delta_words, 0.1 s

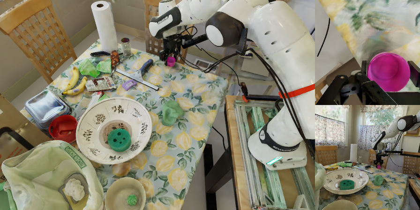R 79 794 878, 10 98 -15, -84 1 -55, 65. Camera 812, 0 82 58, 100 0 0

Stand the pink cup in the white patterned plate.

R near 1 tipleft 1 close 41
